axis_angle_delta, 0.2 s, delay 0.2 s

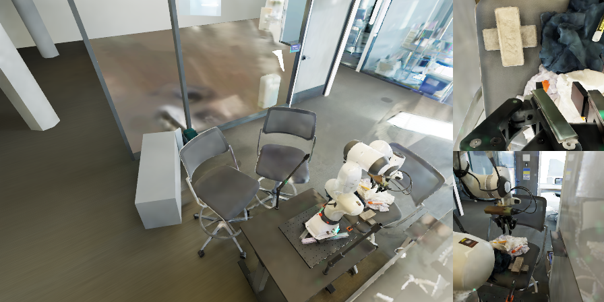R 411 4 225, 0 -1 -100, 11 99 -1, 37. Camera -1005 -416 1484, 33 67 -66, 90 -44 0

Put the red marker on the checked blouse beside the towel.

position: -0.6 0.4 0.5; rotation: 0.74 0.12 0.66 0.9; gripper: 3.6
